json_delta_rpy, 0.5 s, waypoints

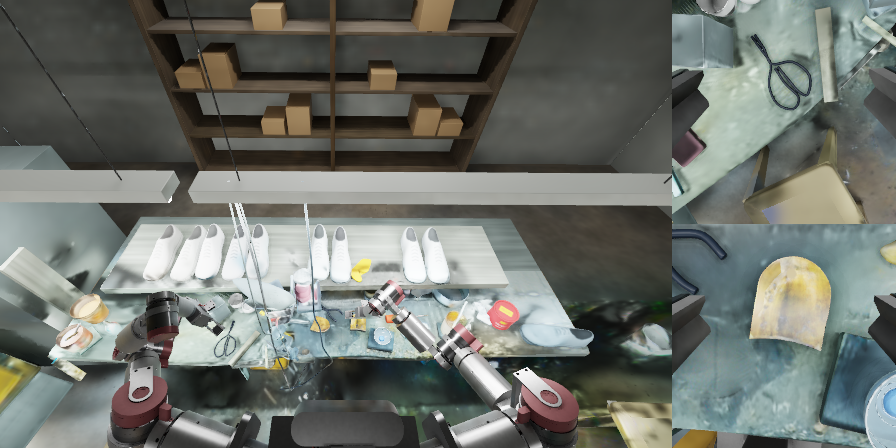R 476 -98 106, 34 6 -94, 4 -100 -5, 81. L 370 454 301, 27 -2 -96, -64 -75 -17, 82. Camera -71 21 1292, 68 -1 -73, 0 -100 1

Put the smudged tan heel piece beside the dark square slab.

{"right": {"position": {"x": -10.0, "y": -8.0, "z": 20.0}, "rotation": {"roll": -0.1, "pitch": 0.0, "yaw": 0.0}, "grip": 1.00}}
